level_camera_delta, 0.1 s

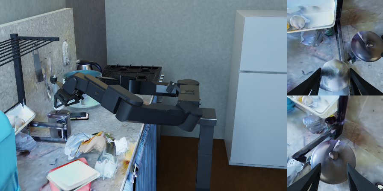R -423 647 1658, -71 54 -46, -55 0 84, 46. L -411 591 1497, -59 79 17, 28 0 96, 50. Base. Camera 822, 0 34 94, 100 0 0

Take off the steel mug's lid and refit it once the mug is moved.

R498501495500500500499 L500500500500500500457 B500500500
